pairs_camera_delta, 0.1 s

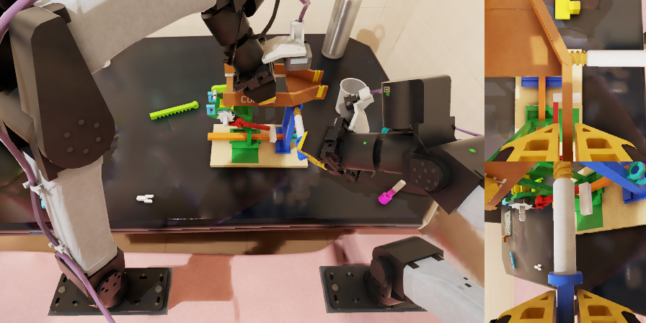R 116 -24 478, -66 -8 75, 64 46 61, 10. L 54 -129 507, 48 50 72, 0 82 -57, 6. Camera 547, 0 -57 -82

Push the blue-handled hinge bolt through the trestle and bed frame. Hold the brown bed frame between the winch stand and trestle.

R: position x=-1 y=-6 z=+2 rotation rx=+1.0 ry=-0.7 rz=-0.1 grip=-10 | L: position x=+3 y=-1 z=+0 rotation rx=+0.0 ry=+0.8 rz=-0.4 grip=-6
